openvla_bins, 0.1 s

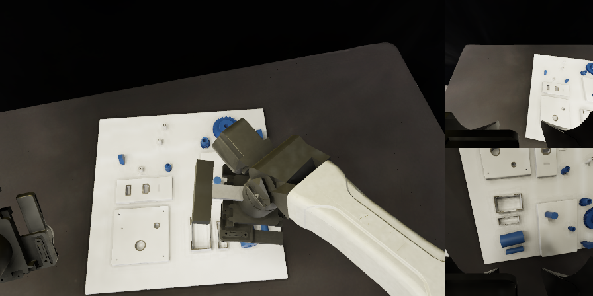R 80 116 663, -17 36 92, 4 -93 37, 74. L -289 137 541, -18 -30 94, 97 -21 12, 74. Camera 754, -1 -45 -89

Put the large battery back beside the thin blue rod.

133 124 125 132 128 142 255 128 128 128 128 128 128 255
